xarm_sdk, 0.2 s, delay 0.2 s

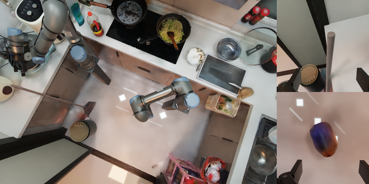R -183 -108 193, 0 0 -100, -72 69 0, 87. L -335 788 1072, -84 -7 -54, 6 97 -23, 87. Camera -243 -147 2030, 14 6 -99, 40 -92 0
right.set_servo_cartesian([-182.9, -108.5, 192.9, 180.0, -0.2, -133.9])
right.set_gripper_position(847)
left.set_servo_cartesian([-334.8, 787.6, 1072.1, -156.6, -54.2, 156.9])
left.set_gripper_position(844)

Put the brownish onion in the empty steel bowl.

right.set_servo_cartesian([-179.0, -108.1, 133.5, 180.1, -0.3, -134.2])
right.set_gripper_position(846)
left.set_servo_cartesian([-334.8, 787.5, 1072.0, -156.8, -54.2, 157.1])
left.set_gripper_position(850)
